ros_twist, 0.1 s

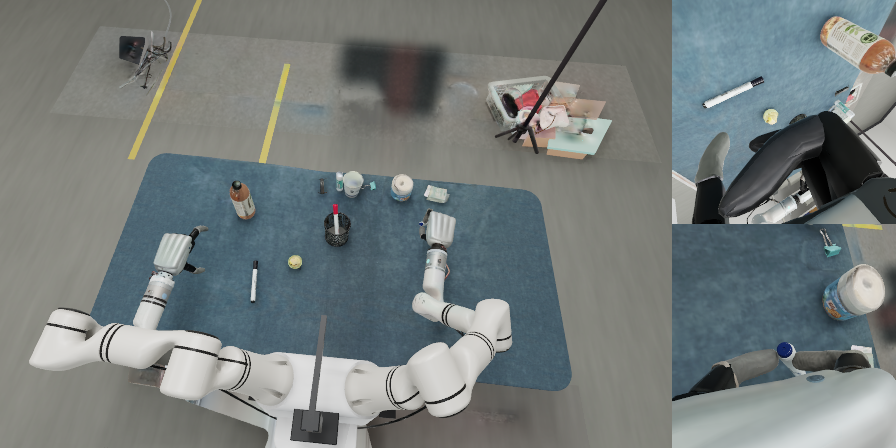R 531 -276 126, 49 38 -78, 87 -25 42, 12, tips 7 103 112, -8 119 141, -16 85 90, -29 92 71, -48 91 67. L 331 374 224, 43 -49 -75, 87 1 49, 103, tips 3 70 139, 11 162 138, 21 84 89, 45 91 98, 52 87 60. Camera -99 -32 1259, 47 3 -88, 10 -100 2

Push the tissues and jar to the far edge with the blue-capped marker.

right_twist: {linear: {x: -0.115, y: 0.048, z: -0.038}, angular: {x: -0.61, y: -0.06, z: 0.34}}
right_gripper: {position: 0.000}
right_thumb: {thumb_x: 0.000, thumb_y: 0.000, thumb_z: 0.000}
right_index: {index_x: 0.000, index_y: 0.000, index_z: 0.000}
right_middle: {middle_x: 0.000, middle_y: 0.000, middle_z: 0.000}
right_ring: {ring_x: 0.000, ring_y: 0.000, ring_z: 0.000}
right_little: {little_x: 0.000, little_y: 0.000, little_z: 0.000}
left_twist: {linear: {x: 0.000, y: 0.000, z: 0.000}, angular: {x: 0.00, y: 0.00, z: 0.00}}
left_gripper: {position: 0.103}
left_thumb: {thumb_x: 0.000, thumb_y: 0.000, thumb_z: 0.000}
left_index: {index_x: 0.000, index_y: 0.000, index_z: 0.000}
left_middle: {middle_x: 0.000, middle_y: 0.000, middle_z: 0.000}
left_ring: {ring_x: 0.000, ring_y: 0.000, ring_z: 0.000}
left_little: {little_x: 0.000, little_y: 0.000, little_z: 0.000}
